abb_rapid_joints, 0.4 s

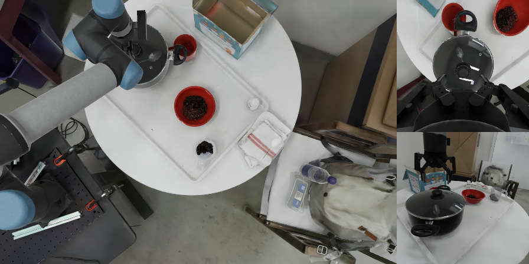R joints -176 -62 96 -124 -90 46, 613 174 204, 0 0 -100, -67 -74 0, 85. Camera 494 -285 1260, 7 7 -100, 71 -70 0
MoveAbsJ [-176.4,-61.9,96.4,-124.1,-89.8,45.6], vmax, fine, tool0;
g_MoveTo 84.8;

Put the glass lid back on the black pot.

MoveAbsJ [-176.4,-62.4,95.8,-123.3,-89.8,45.6], vmax, fine, tool0;
g_MoveTo 85.0;
